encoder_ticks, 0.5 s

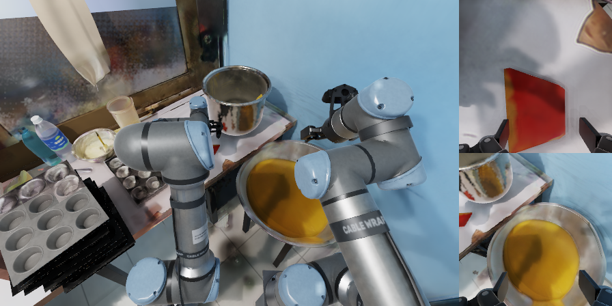R joints -73 -53 -113 -77 81 15, 372 -287 415, 49 -1 -87, -1 -100 1, 88. L joints -85 -121 -96 -52 88 94, 651 134 30, 3 -3 -100, -100 -2 -3, 87. Camera -106 -22 911, 64 3 -77, 4 -100 0
1220,1449,766,1176,2970,2219,88,1082,671,958,1460,3050,3114,87

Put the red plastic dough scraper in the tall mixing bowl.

1220,1449,766,1176,2970,2219,88,1091,663,953,1482,3036,3122,88
